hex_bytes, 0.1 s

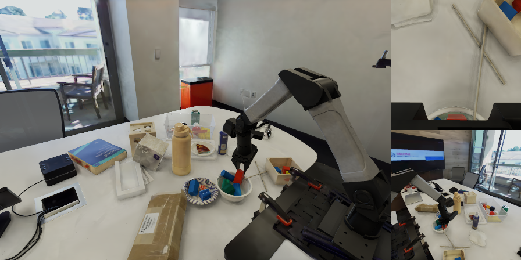R 213 531 655, 23 94 26, 81 -4 -59, 26. Camera 621, 1 46 89, 100 -3 0

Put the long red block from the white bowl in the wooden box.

8587FF77B81A80B81EFFF
